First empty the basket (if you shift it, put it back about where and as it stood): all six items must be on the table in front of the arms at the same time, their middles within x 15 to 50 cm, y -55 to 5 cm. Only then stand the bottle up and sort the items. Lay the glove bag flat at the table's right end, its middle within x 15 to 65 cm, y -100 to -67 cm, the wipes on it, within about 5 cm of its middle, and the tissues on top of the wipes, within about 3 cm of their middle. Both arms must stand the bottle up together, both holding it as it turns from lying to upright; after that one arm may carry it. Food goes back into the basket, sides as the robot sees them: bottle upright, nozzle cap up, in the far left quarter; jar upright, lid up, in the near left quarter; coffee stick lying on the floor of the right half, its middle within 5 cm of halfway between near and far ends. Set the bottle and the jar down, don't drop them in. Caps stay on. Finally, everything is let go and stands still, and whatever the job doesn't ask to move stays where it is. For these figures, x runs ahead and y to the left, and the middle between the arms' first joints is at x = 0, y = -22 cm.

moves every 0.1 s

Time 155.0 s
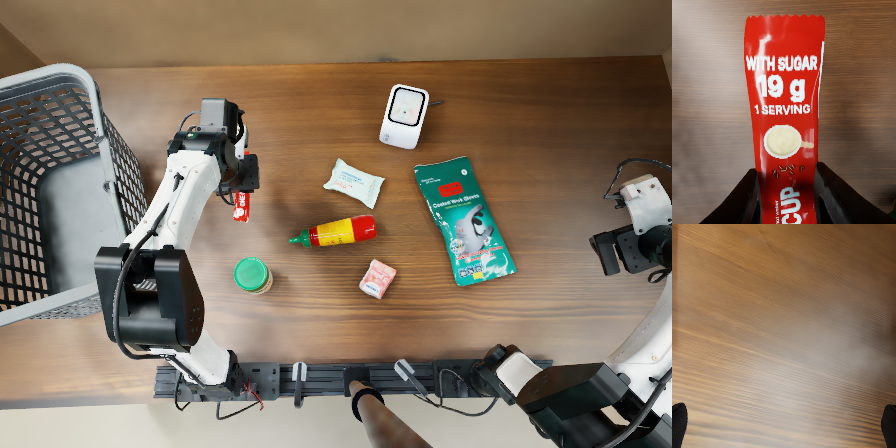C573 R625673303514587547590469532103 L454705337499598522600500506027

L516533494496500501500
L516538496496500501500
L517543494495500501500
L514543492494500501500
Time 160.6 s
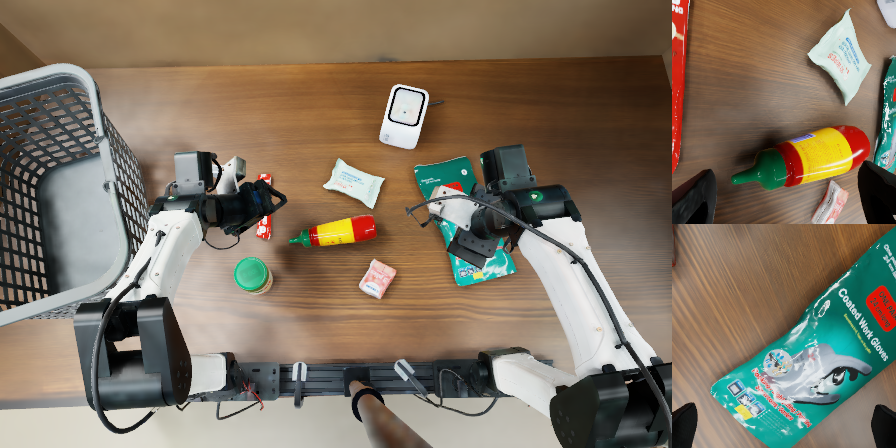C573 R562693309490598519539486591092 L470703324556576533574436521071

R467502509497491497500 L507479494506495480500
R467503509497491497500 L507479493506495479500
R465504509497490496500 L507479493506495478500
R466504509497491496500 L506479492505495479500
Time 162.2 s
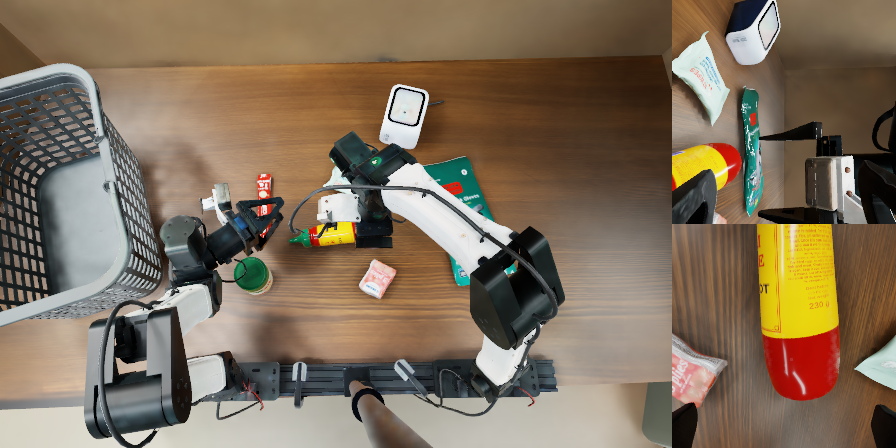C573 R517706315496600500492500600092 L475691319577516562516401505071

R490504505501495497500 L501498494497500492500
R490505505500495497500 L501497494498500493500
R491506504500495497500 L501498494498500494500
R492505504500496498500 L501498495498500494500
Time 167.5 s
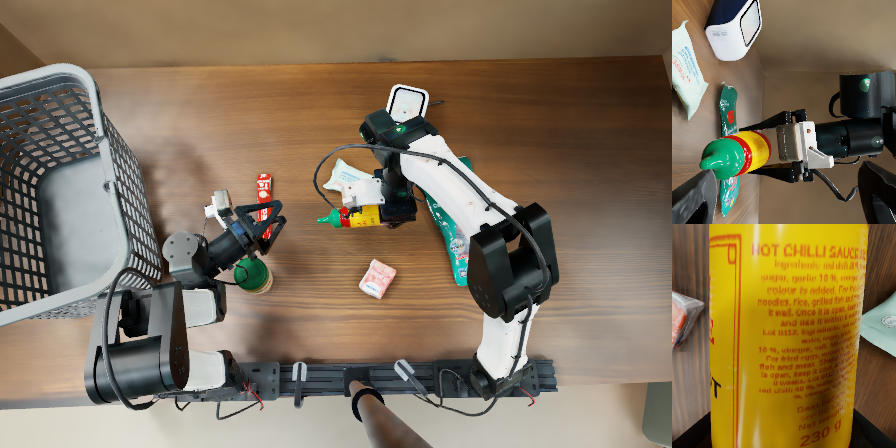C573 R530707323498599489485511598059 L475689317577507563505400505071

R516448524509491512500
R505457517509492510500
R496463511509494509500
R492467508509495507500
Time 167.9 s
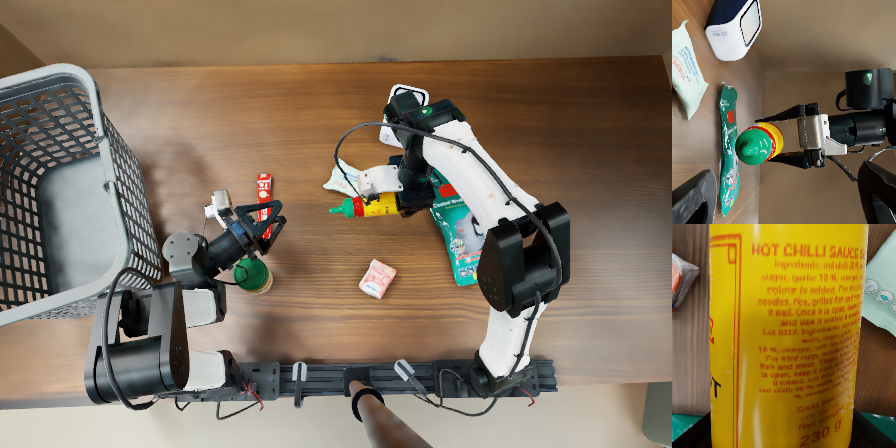C573 R535703327494599488480510597059 L475689317577507563505400505071

R492468507509496506500
R492468507509497506500
R493468507509498506500
R493472507508499505500
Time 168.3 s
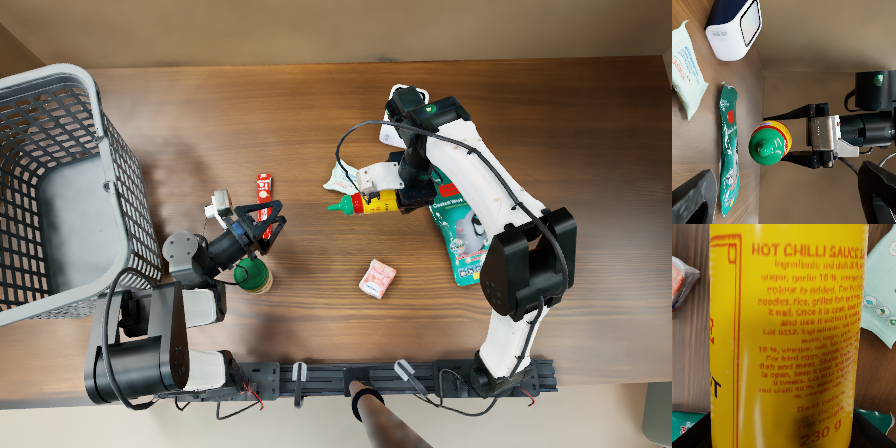C573 R534700327492599491478507597059 L475689317577507563505400505071

R495481504505499503500
R497494501
R500502500
R500503500
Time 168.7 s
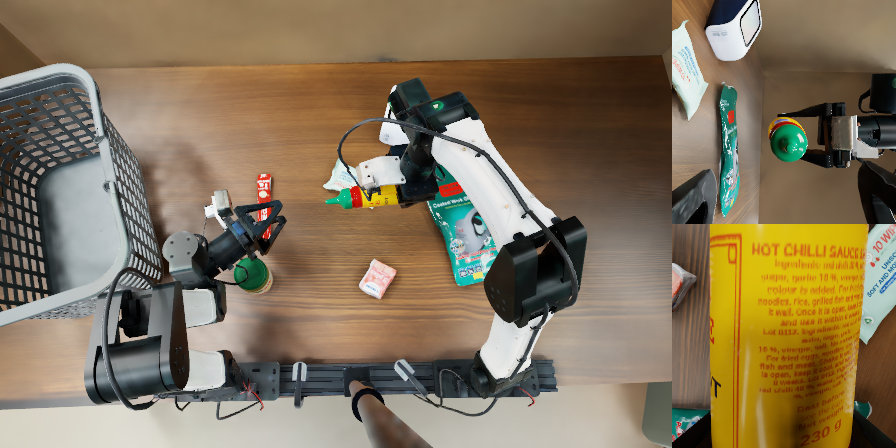C573 R533694329488599496477501597059 L475689317577507563505400505071

R500503500
R500503500
R500503500
R500503500
R500503500
R501503500
R501503500
R500503500
R500503500 L514500503
R501503500 L529500506499499501500
R501503500 L540502508
R500503500 L539502512498495501500
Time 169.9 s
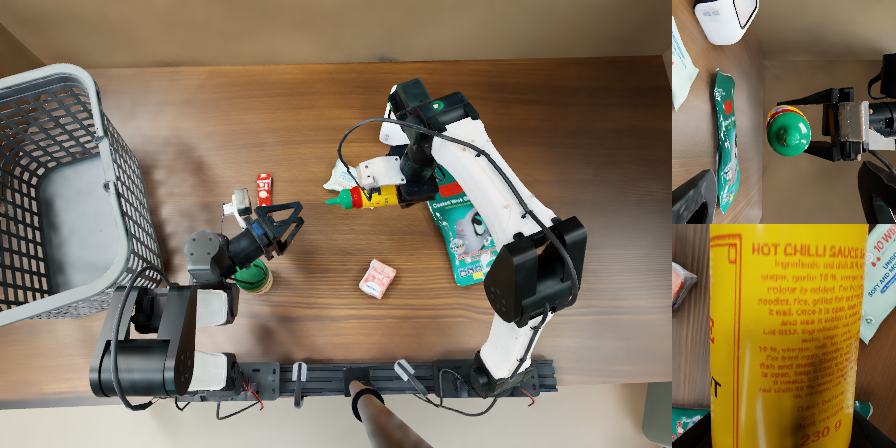C573 R533694329489599496477501597059 L486690316579508560507400503071

R500503500 L537502517498493501500
R500502500 L523501518498493500500
L523502520498493500500
L529504519497493500500
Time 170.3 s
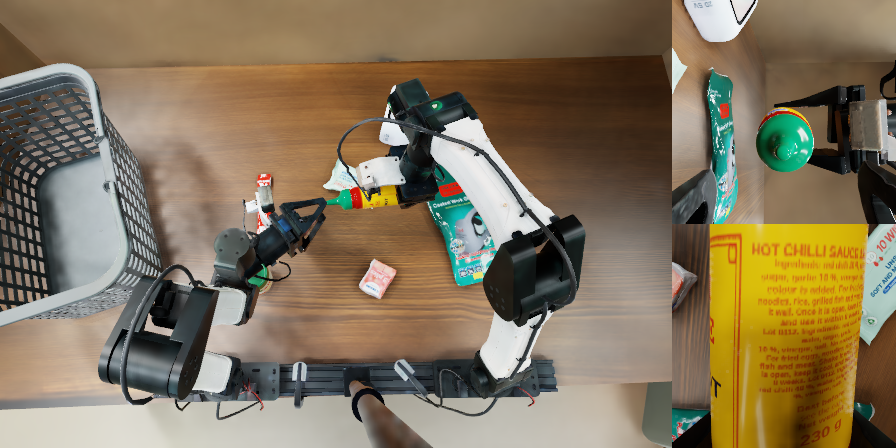C573 R533695329489599496477502597059 L497689319578509562509400503071

L535503517497495500500
L530504517497495500500
L524505517497494500500
L518507514497495500500
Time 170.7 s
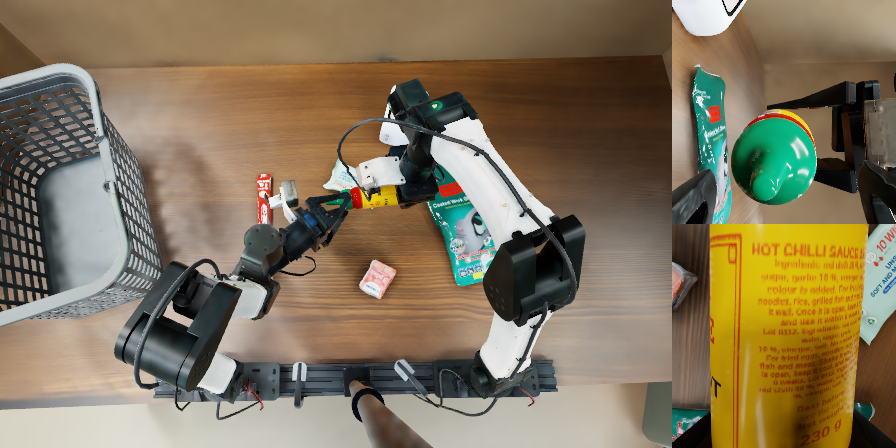C573 R533695329489599496477502597059 L507689322576509564509400503071

L516507512497496500500
L514507511497497500500
L515506510497498500500
L513506509497499500500
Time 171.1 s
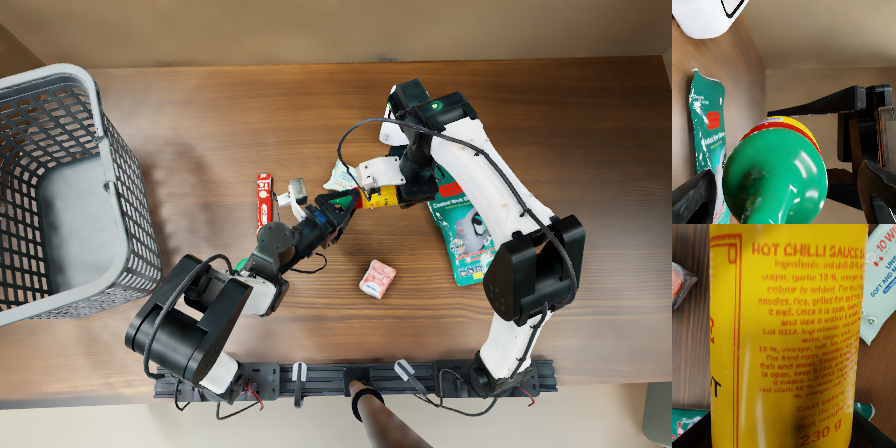C573 R533695329489599496477502597059 L511690324575509566510401503071

L513506508497499500500
L510507506497500500500
L511507506497500500500
L511507506497500500500
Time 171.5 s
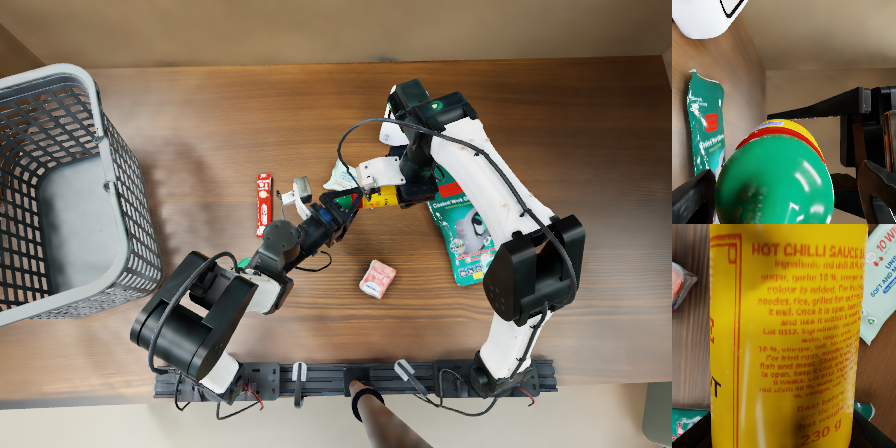C573 R533695329489599496477502597059 L512690324575509566510401503071

L511506505497500500500
L509507505497500500500
L508507504496500500492
L507507504496500500492
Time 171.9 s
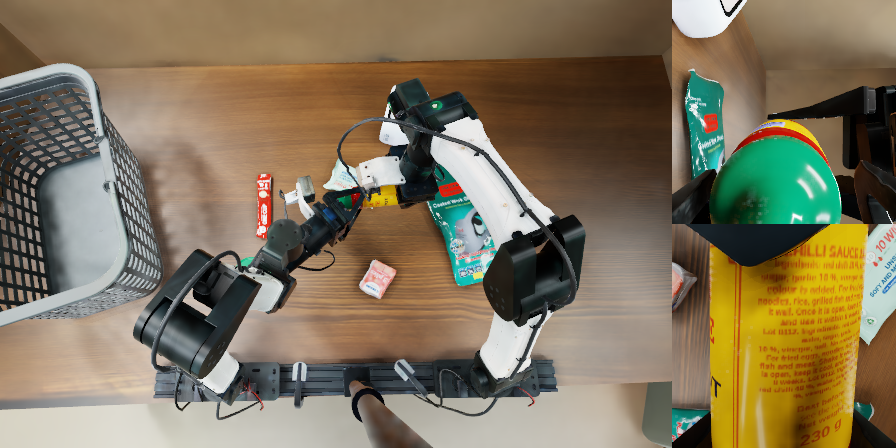C573 R533695329489599496477502597059 L514690325574510566510401503068

L506506504497500500483
L506504504498500499483
L506505504498501499483
L505503502498501500483
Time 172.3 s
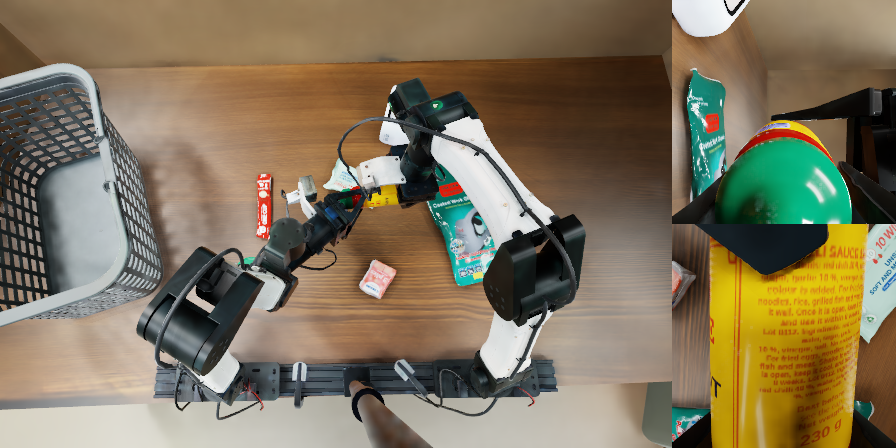C573 R533695329489599496478502597059 L515691325575510566510401504047

L503503501498500500483
R498500499 L502502501499500500483
R498500499 L501502501499500500492
R497500499 L501502501499500500492
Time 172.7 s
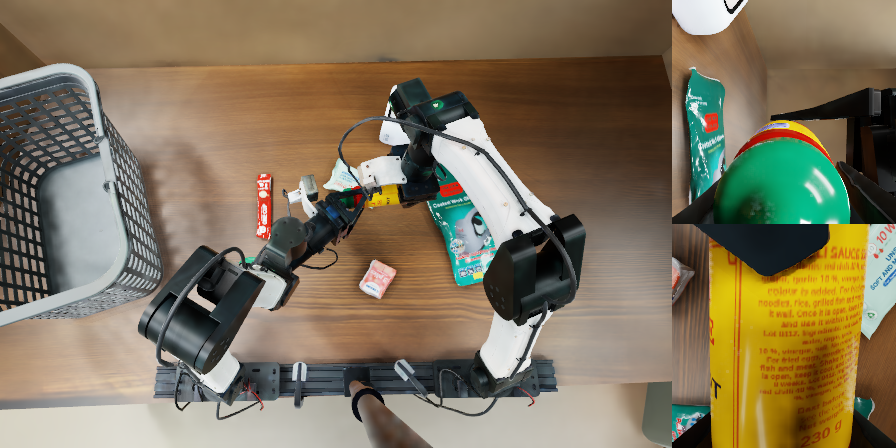C573 R534695329490599496478502598059 L515691326575510566510401505046

R497499499 L500502500499500500492
R497499498
R497500498
R497499499
R497500498
R497500498
R497500498
R497499498
R497500498
R497500498
R497500498
R498499498
R498500498
R497500499
R495499499501501505500 L498498501500501503490
R492498498501503508500 L495496502501503506490
R489496497502505511500 L493490503504505508490
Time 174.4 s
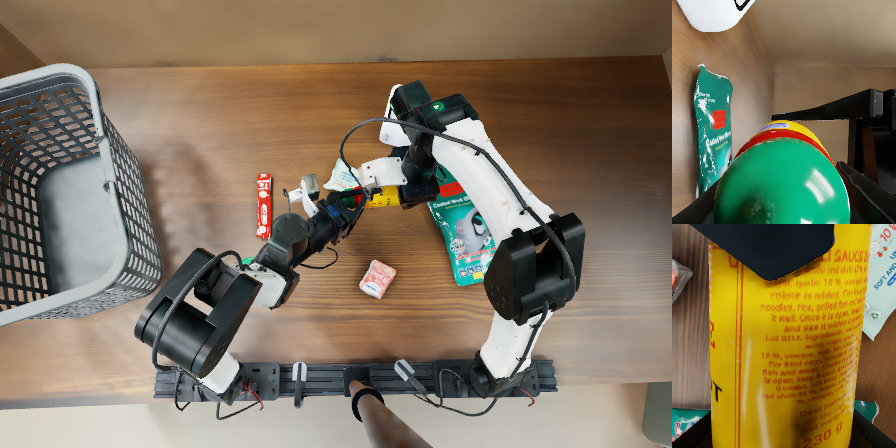C573 R534697329488599495479502598059 L515692326575516564514401508046

R486490498504506513500 L491485502507507509490
R486485498505507515500 L491480502509508510490
R486480498506508515500 L492475502511509510490
R486479498506508516500 L492473503512509511490
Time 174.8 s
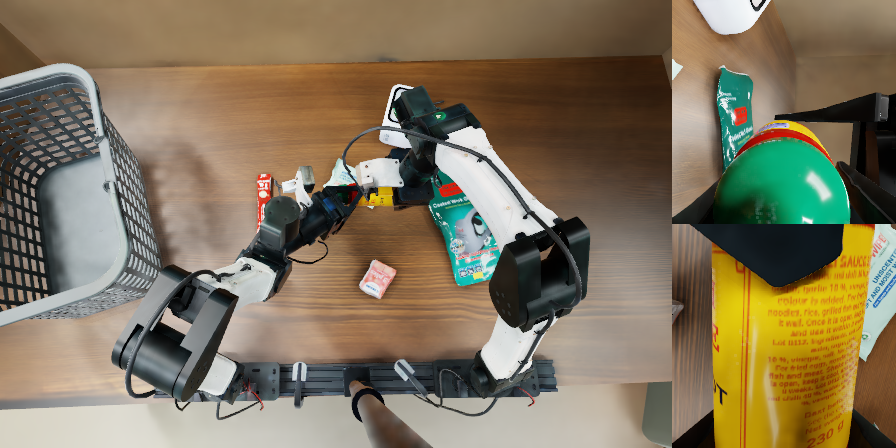C573 R530698329478597499485497599058 L512692327577526559526404508046

R486480498506509517500 L492473503513510511490
R485480498506509518500 L491473503513510512490
R484480498506509518500 L491473503513510512490
R484479499506509518500 L490471503514511512490
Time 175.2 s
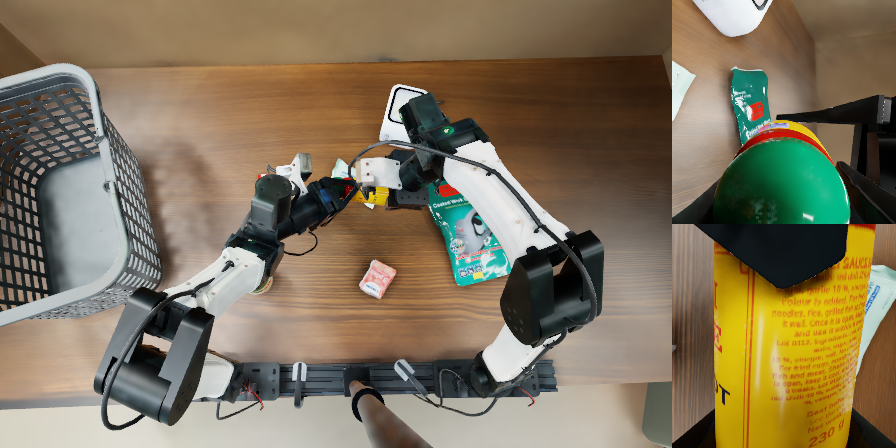C573 R526698329466594505494492600058 L510689328577534553538408504046

R484479500506509519500 L490471504515511512490
R483478500506509519500 L491470504515512513490
R483478500506510519500 L491470504515512513490
R483477500507510520500 L491469504516513514490
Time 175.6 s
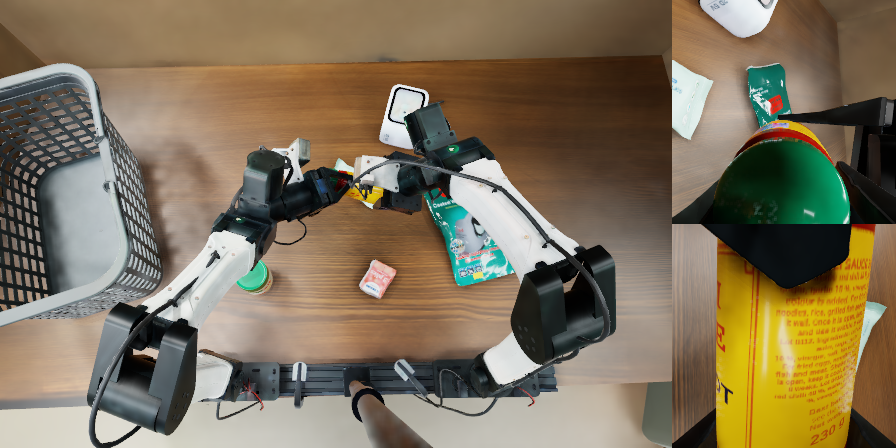C573 R521696329450585515507487599057 L506685330576547546554416496046

R482477500507510520500 L491469503517514514490
R481477500507510520500 L491468503517515514490
R481478501507511521500 L491468503517516515490
R481478502507511521500 L493469503517517515490
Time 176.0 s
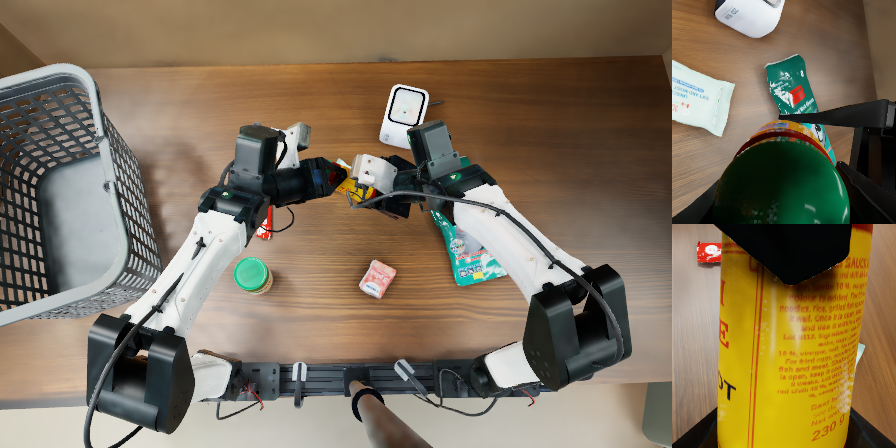C573 R514693330435571526521484596057 L502679331570559541568428486046

R483481502506512519500 L495471504517518515490
R485483503505512518500 L496475503516519514490
R486484503505512518500 L497476503515519514490
R487484503505512517500 L498476503515520513490
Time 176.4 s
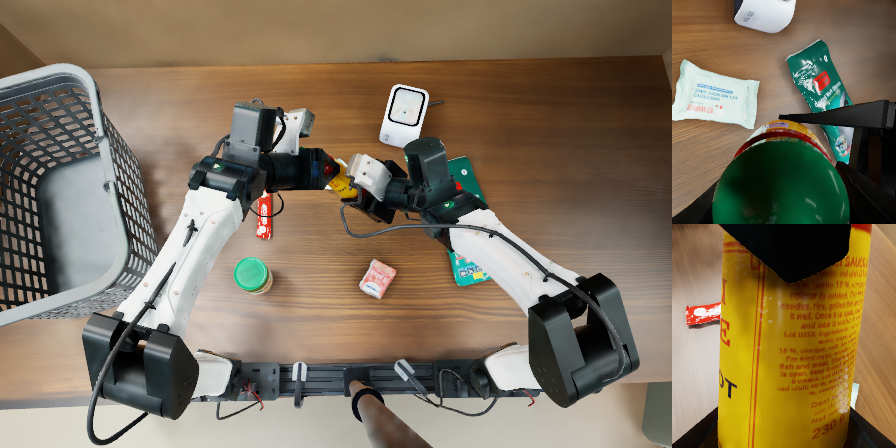C573 R507690330425555537535485593057 L498674332561570536579444475046

R488483504506512516500 L499476503515520513490
R489483505506512516500 L500477503515520512490
R489484506506512515500 L501477503515521512490
R490485507506512515500 L501479502515521513490
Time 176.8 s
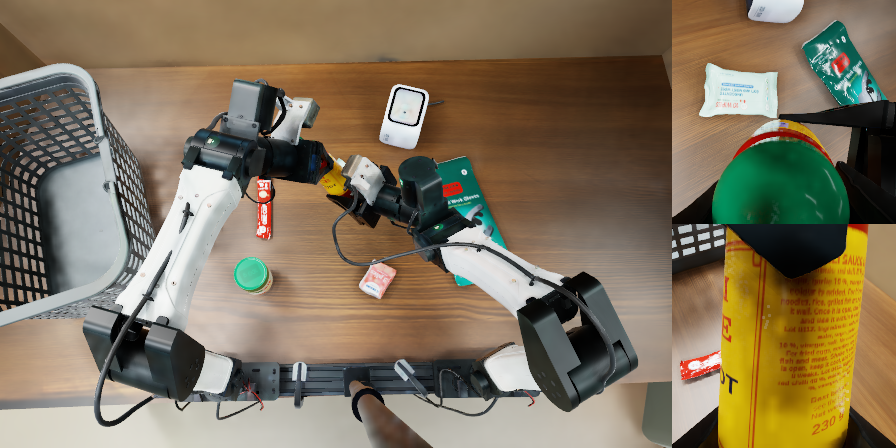C573 R502687330421540546545488588057 L495670332554578532583456466046

R490488507506512514500 L502481502514521513490
R489491508505512514500 L502485502514521514490
R489493508504512514500 L502488503513521515490
R490493509504512514500 L502488502513521515490
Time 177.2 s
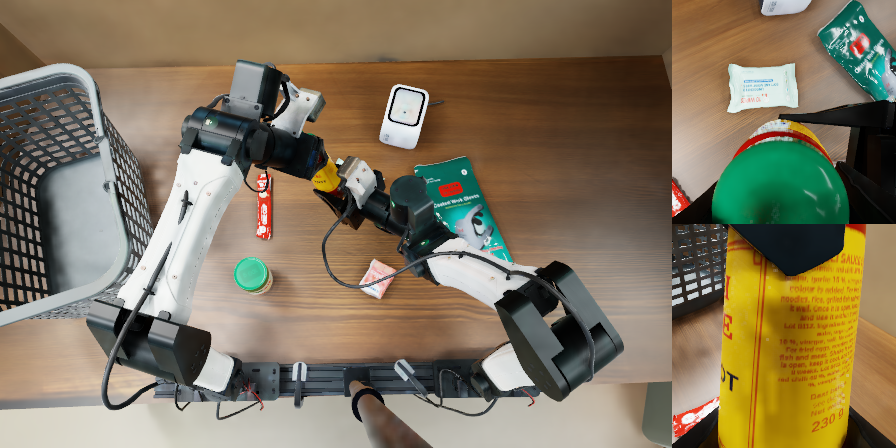C573 R495684331420522557556493582057 L493666333544585530585473454046

R491493509504512513500 L503488502512522514490
R496495508503510509500 L505491501511519510490
R498496508503510508500 L507492501510519509490
R498494508503509508500 L507491500510519508490
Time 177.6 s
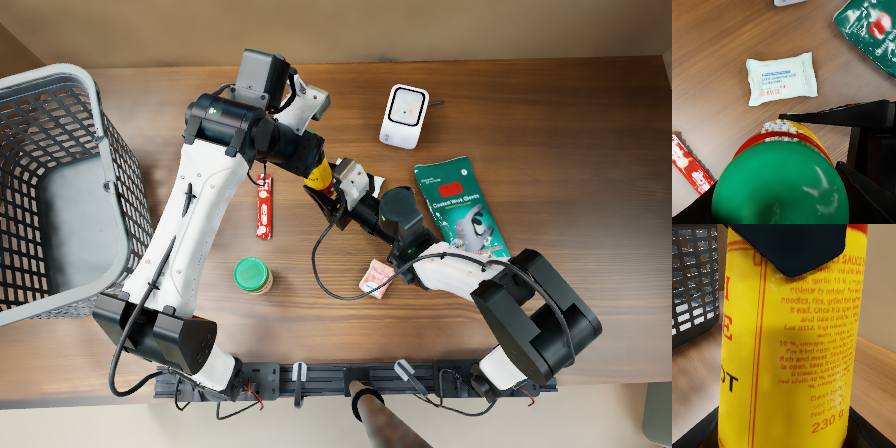C573 R492682332422513562562497579057 L491664333536588530584483448046

R498493508504509508500 L506490500510519508490
R500495507503508506500 L507492500509518506490
R501494508503508506500 L508491500508518506490
R500493508503508507500 L507491500508518506490
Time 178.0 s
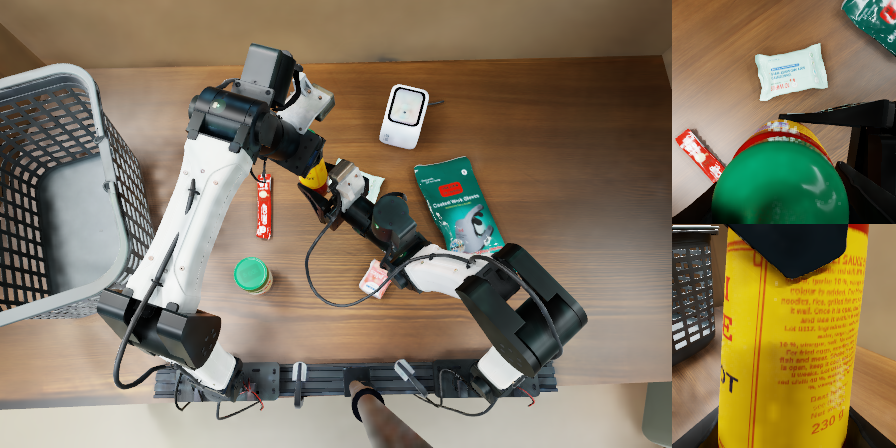C573 R489682332425506566566501575057 L490663334530591530582491443046

R499493509504508508500 L506490500509519507490
R499493509504508506500 L506490500509518506490
R501493508504506504500 L507491500508517504490
R503493509504505502500 L507490500508516502490
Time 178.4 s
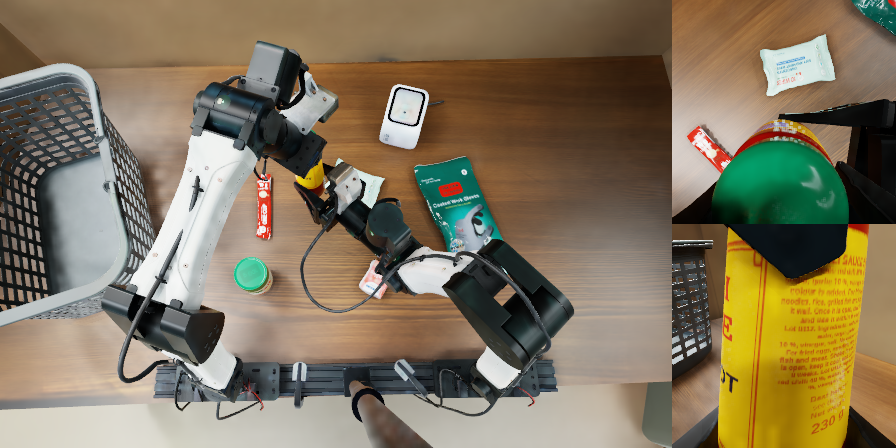C573 R488681332427501569569504573057 L490663333527592529580496440046

R503493509504505502500 L508490500508515501490
R503493508504504501500 L507491500507514501490
R503493508504504501500 L507491500507514501490
R503493508503504501500 L507491500507514500490
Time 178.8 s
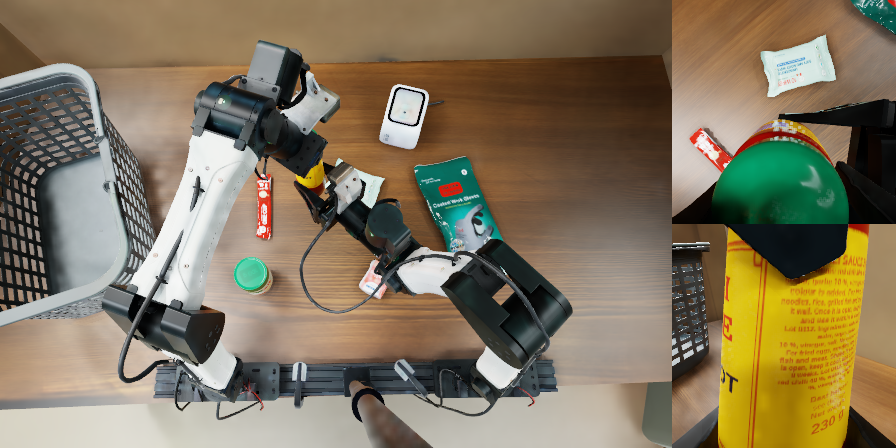C573 R488681333428500570570503572057 L490663334527592530579497439046

R503494507503503501500 L506492499506513500490
R502495505 L505494498505512500490
R501496503 L504494497504510500490
R501496502 L504495497503509500490
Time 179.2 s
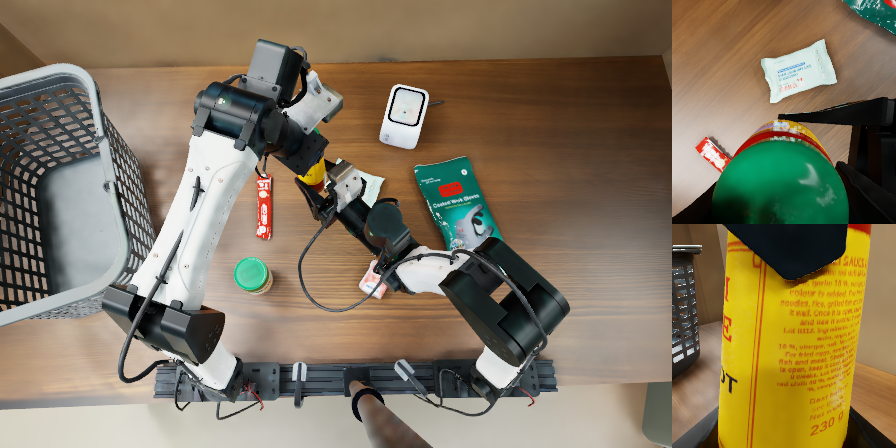C573 R489680334430499572572502570057 L491662334528591531576499435046

R500497501 L503495496502507500490
R500497501 L503495497502505500490
R500497501 L502496497501503499490
R500498500 L502497497
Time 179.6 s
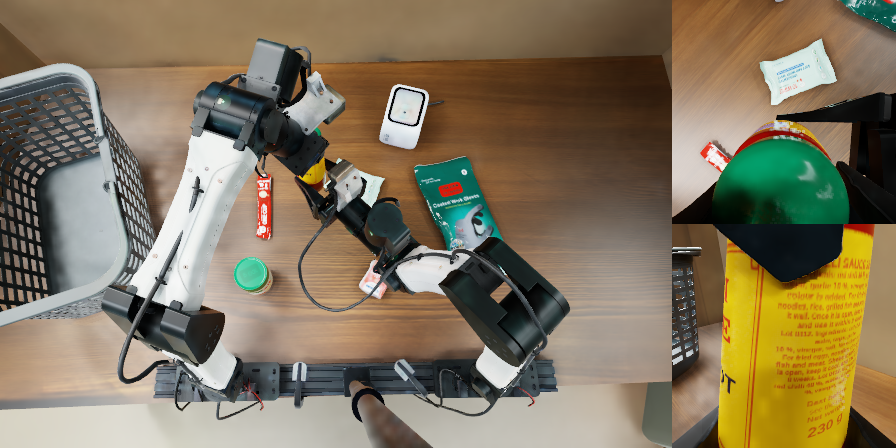C573 R489680334430498572572502570058 L491662334529590531572501431046

L502498497
L502498497
L502499498
L502499498
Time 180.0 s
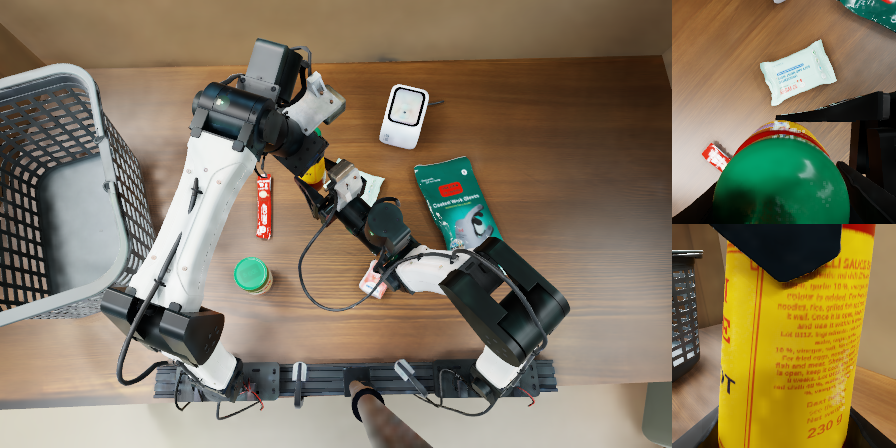C573 R489679334430498571571502570058 L491661334529590532572501431046

L502500498
L502499498
L501500498
L501500498
L501500498
L501500498
L501500498
L501500498
L501500498
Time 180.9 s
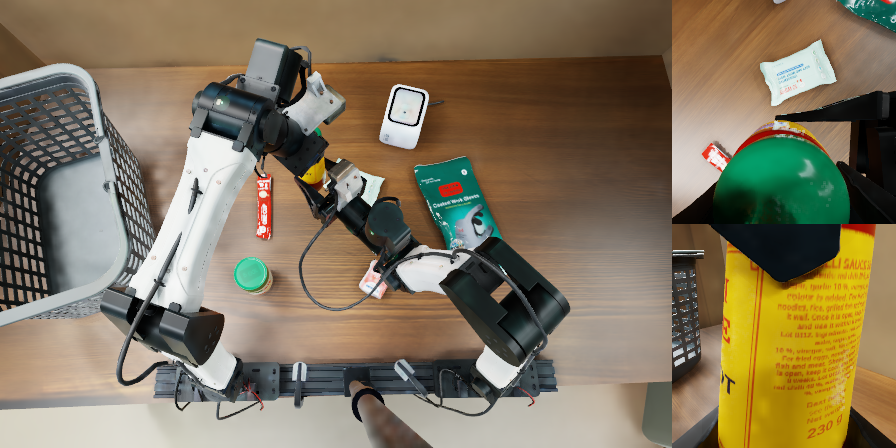C573 R489679334430498571571502570058 L491661334529590532572501431046

R501501500499500500536 L501500498
R500501500499500500536
R505502504499504499519 L497500503500495500490
R509504507499507499500 L486501510501489503490
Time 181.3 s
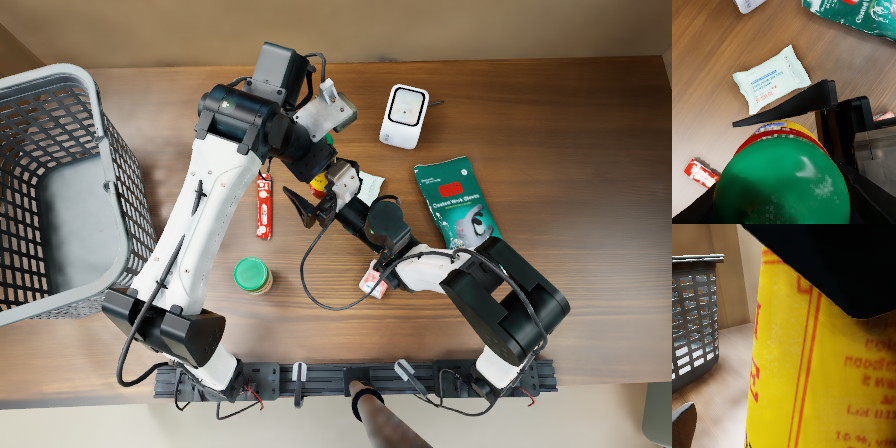C573 R486678333425497566566503575093 L496661330536589527564497423046

R510504507499508499500 L483502511501488504490
R509504507499508499500 L484502510501489504490
R517505498496507495500 L487501509501491504490
R524506487493505492500 L489500508501493503490
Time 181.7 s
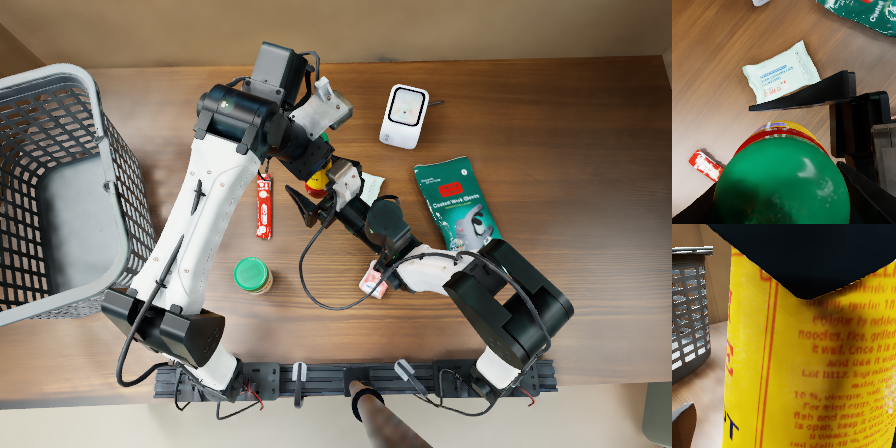C573 R489680333427502569569503573093 L494662332532590529569498428046

R532504476491502490500 L493500505501496502490
R535505472490500488500 L497499504
R530508476492499489500 L500499502
R530514482493493489500 L489491500501496500490
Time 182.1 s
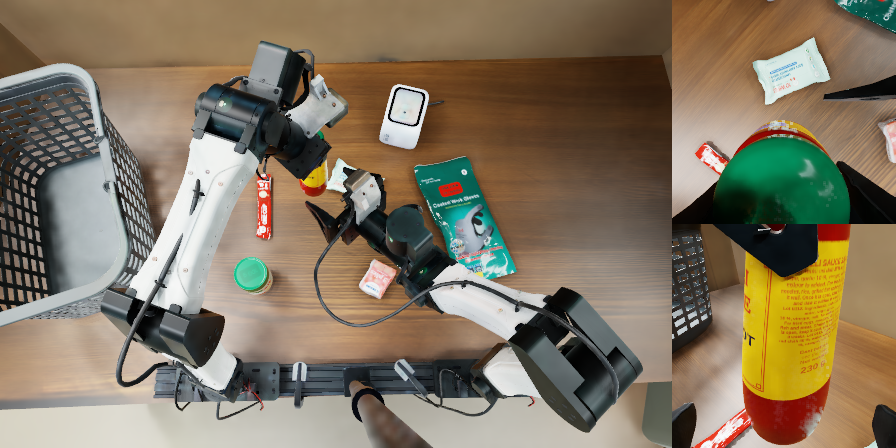C573 R497679325429516569570504571093 L492662333530591530571500430046

R531526484492487488500 L477482498501492500490
R526528486493485489500 L467474497501489500490
R515522486496484491500 L464466496502487499490
R508519486497484492500 L466463497504487499490
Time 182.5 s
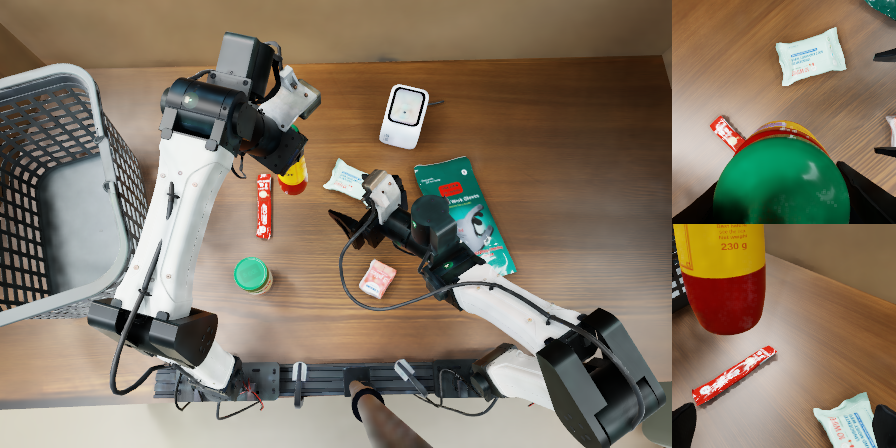C573 R507684323426530561564503577093 L483657332526591532579499438046

R505514489498488495500 L478473497503491499490
R505509492500489495500 L478476497502491499490
R506509493499490494500 L474476496501491499490
R508508496499490494500 L467473497501488500490
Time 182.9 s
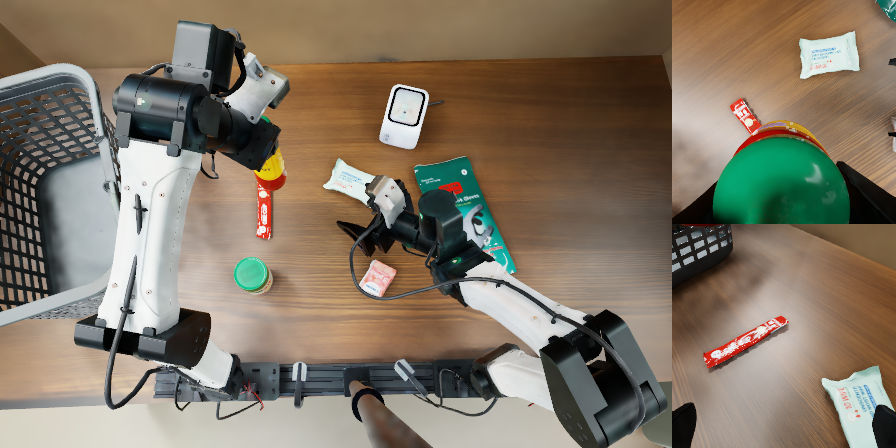C573 R510690321423538551557504582093 L473648330522591536586500448046

R504500499502491496500 L477481500501491500490
R504497500503491496500 L478485502502492500490
R506499499502490495500 L475488502503491499490
R508500500502490494500 L468483501505489499490
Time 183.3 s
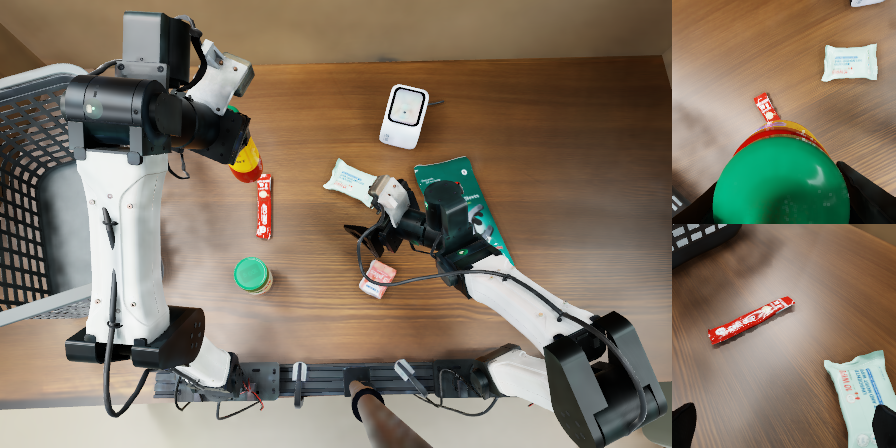C573 R513692320423545545551503586093 L464641330518589543591502459046

R507498500502489494500 L465478499507487500490
R507498500503489493500 L465472496509487500490
R507499500503489493500 L464471494510487500490
R504498501504491496500 L477480495506492500490
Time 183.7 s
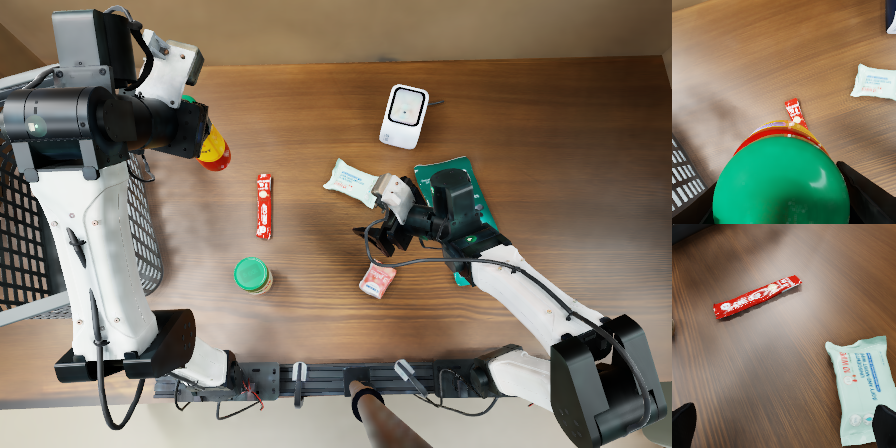C573 R516693319423552537545502589093 L451634330510585552597504474046

R504499502503492496500 L476483497505492501490
R506503501501492494500 L472485499505491501490
R508505501500491493500 L463484500506488500490
R504504503501492495500 L474490501504491500490
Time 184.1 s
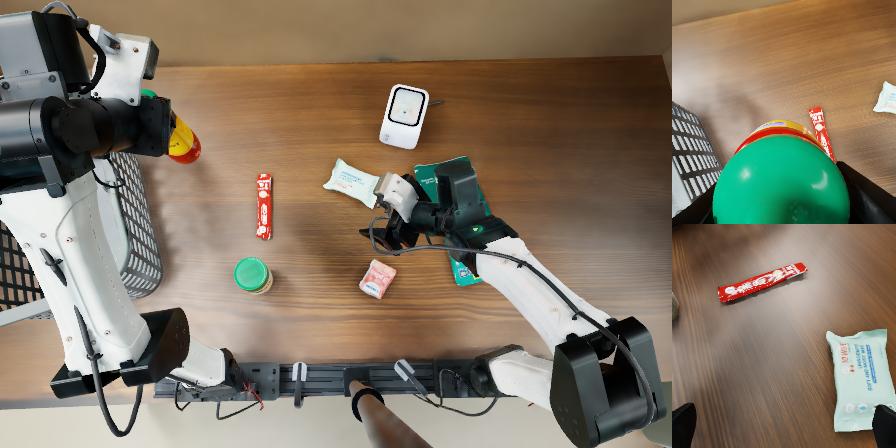C573 R518693319425557533539499592093 L441628329503581559599506487046

R504505503501492495500 L474491502504491501490
R506506501500492494500 L470491503505490501490
R509507501500491493500 L460487504507487501490
R508507502500491492500 L457488505507486501490
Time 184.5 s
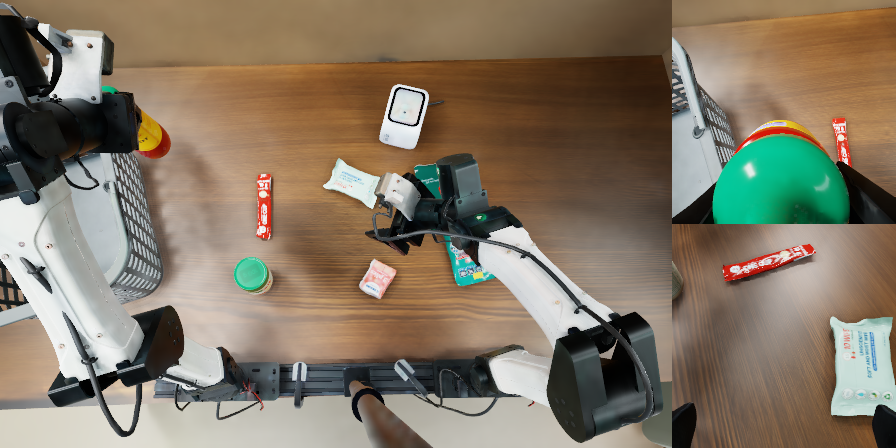C573 R521694318428564526533498594093 L428624328493577563600507503046

R508507503500491492500 L457490505506487502490
R508507504501491492500 L457495508505487501490
R507507505502493494500 L470499509503491501490
R508508505501494494500 L468504511502491500490
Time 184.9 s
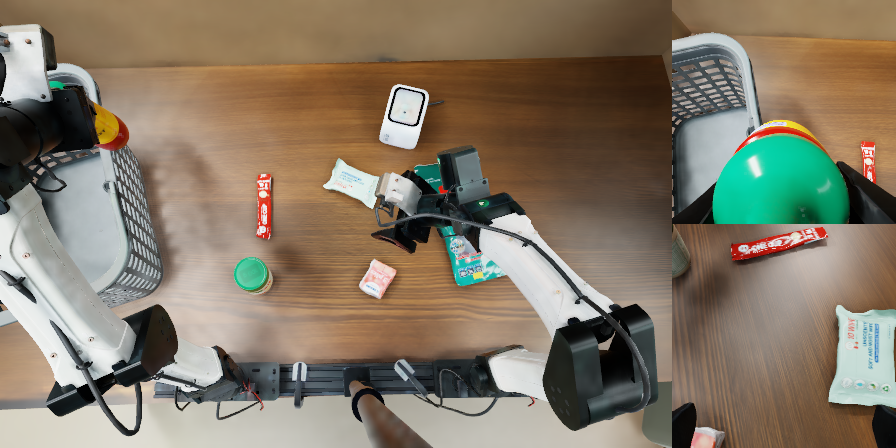C573 R523694318431569521526497596093 L416620327482572567598508517046

R509509503499494492500 L464508513501490500490
R511510504499493491500 L455510514501487499490
R508509505501494493500 L466514513499491498490
R509509505501494493500 L465516514499490498490
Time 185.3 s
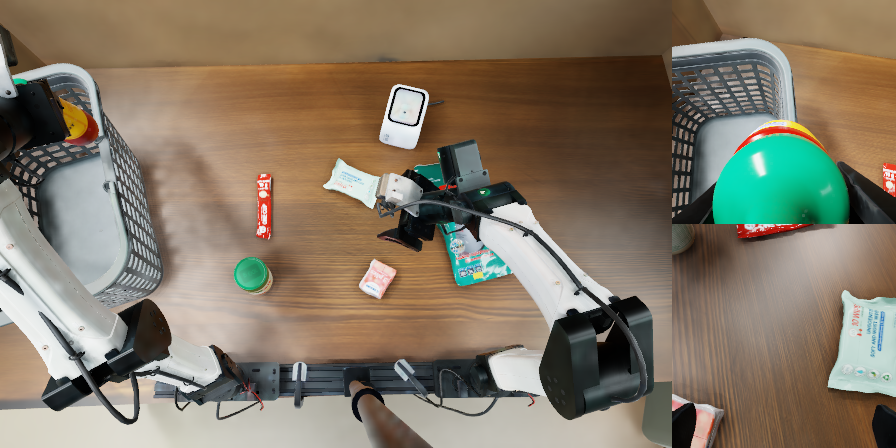C573 R525695318435574516520496598093 L404620329473569567595508530046

R510510503499494492500 L462515514500490498490
R512510504499494491500 L455519513499487498490
R509509505500495493500 L464522512497490497490
R510510505500494493500 L465525513497490497490
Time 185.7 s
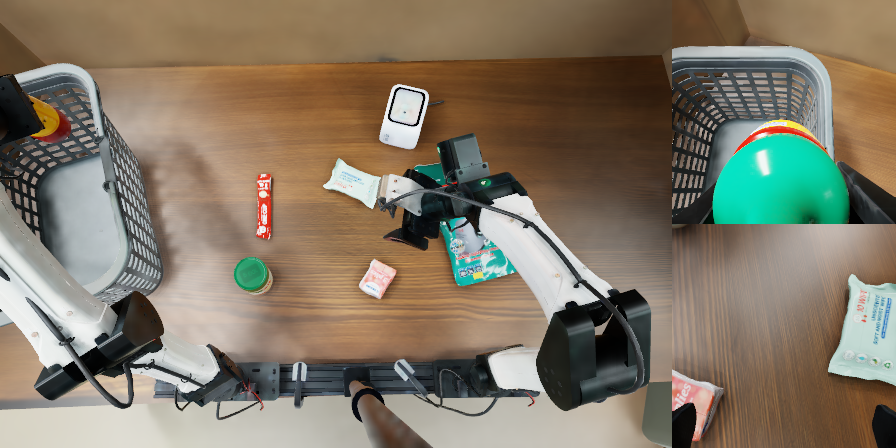C573 R528696318440579512515496599093 L393622330465568565591506542046

R511511503499494492500 L463526512497490496490
R512512503498493491500 L457529512497488495490
R509510504499495493500 L466529511496491495490
R509510505499495493500 L468530511496491496490
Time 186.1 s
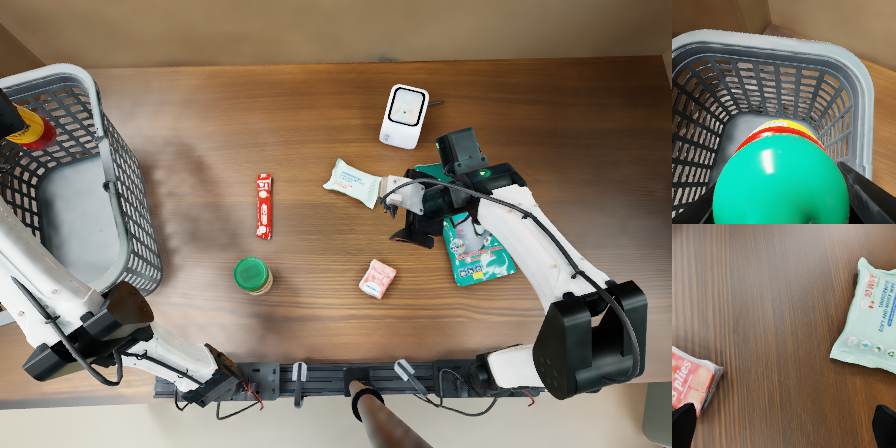C573 R530697318445583509510496599093 L383628331462571560586504551046

R511510503498494492500 L469528509497491496490
R512512503498493491500 L465535508495490495490
R510511503499495493500 L471537508494492494490
R511511503499495492500 L473543509492493493490
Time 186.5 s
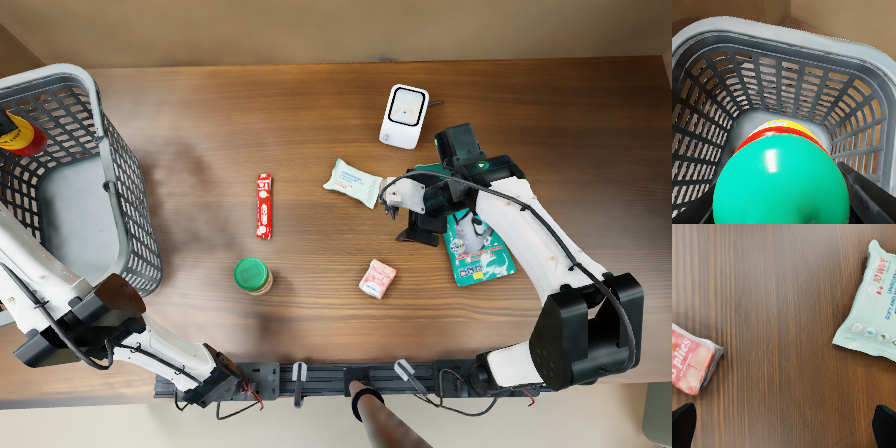C573 R533698317452588505504496600093 L374635332459573554581501559046

R512511502498494491500 L475544507493493493490
R512512503498493490500 L474547506492492492490
R510512503498494493500 L479541505493494493490
R510512502499494493500 L481546505491495493490
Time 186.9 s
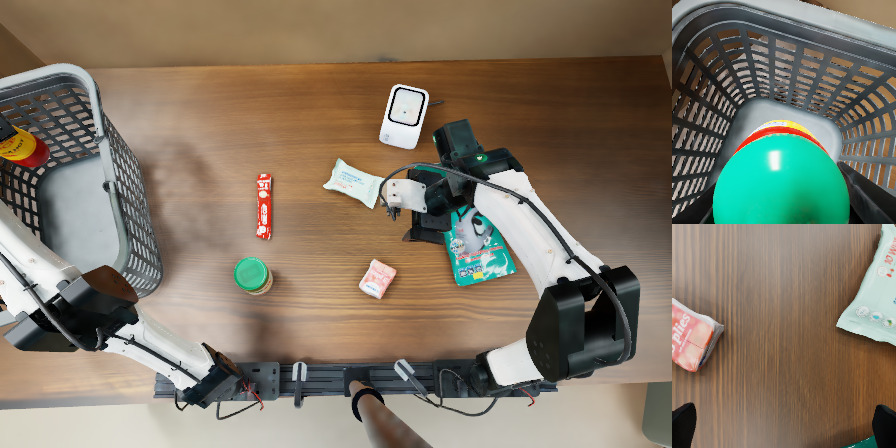C573 R535699318459591503499496600093 L368644333460578548576499565046

R511512501498494492500 L483549504490495492490
R512512501498493490500 L482555503489494491490
R509511502498494492500 L485550502490495492490
R509512502498494492500 L486552501489495491490
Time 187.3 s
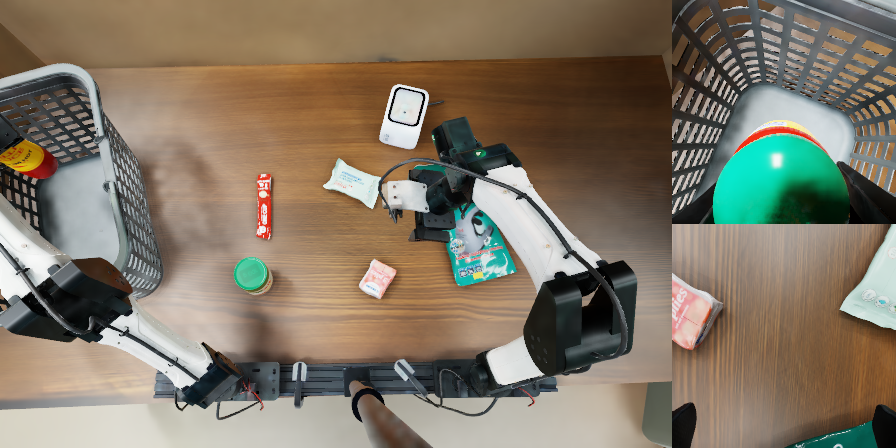C573 R538700318466594501494497600093 L363655334463584541573499568046

R510513501498494491500 L486553500489495492490
R512514500498493490500 L484557500489495491490
R509512500498494492500 L487547500491496493490
R509512500498493492500 L486550500493496495490
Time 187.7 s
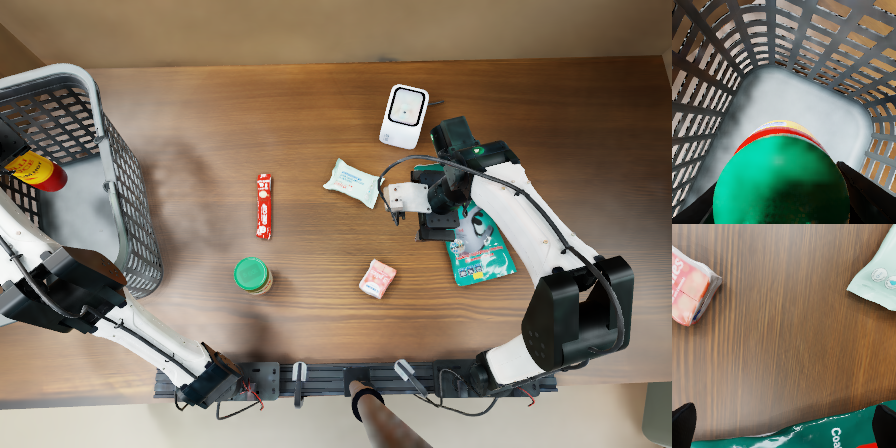C573 R541702318473596500490497599093 L359666334467588534570498572046

R509513500498492491500 L486552500495496497490
R510514499498492490500 L487556498495495497490
R512516499499490488500 L491548494495495497490
R513517499499490487500 L493536494497496499490
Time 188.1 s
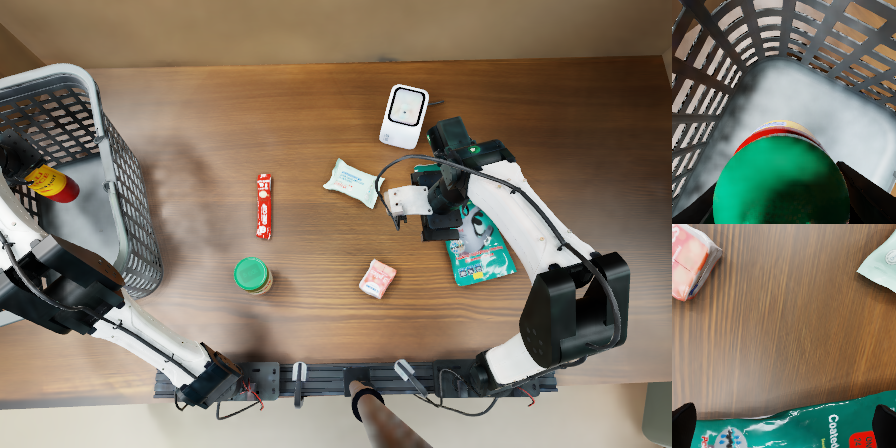C573 R544703319482598500484497599093 L355683334468590530566498575046

R511516498498491489500 L496523495498497500490
R511517497498492490500 L499519495497498500490
R511516497498492490500 L499514496
R511517495497493490500 L499513497
